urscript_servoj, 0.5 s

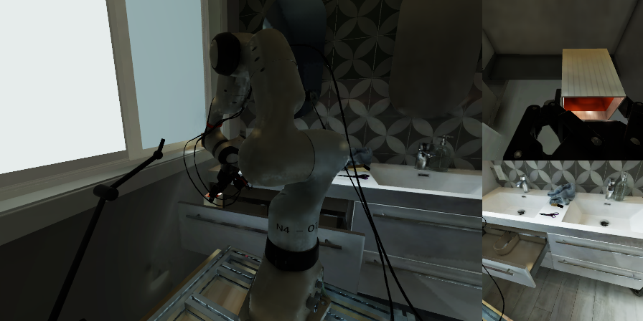R joints 57 27 -1 -126 75 158 -115, 310 488 -91, -11 45 -88, -98 -20 2, 73. Camera -429 -132 324, 83 52 -23, 53 -85 -1
servoj([0.9963, 0.4759, -0.0220, -2.2069, 1.3153, 2.7549, -2.0122])
rq_move(32)

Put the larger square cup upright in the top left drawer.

servoj([0.9382, 0.6853, 0.0440, -2.0833, 1.5437, 2.8169, -2.2835])
rq_move(31)
